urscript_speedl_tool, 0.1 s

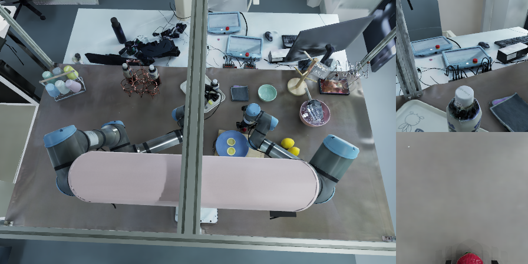R 308 1580 616, 0 100 0, 100 0 -4, 50. L 66 1394 817, 34 57 74, 91 0 -42, 87. Camera 1608, -1 94 35, 100 1 0

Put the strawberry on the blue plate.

speedl(in_tool([0.000, 0.000, 0.000, 0.00, 0.00, 0.00]), a=5) # right
rq_move(109) # right
speedl(in_tool([0.000, 0.000, 0.000, 0.00, 0.00, 0.00]), a=5) # left
rq_move(0) # left
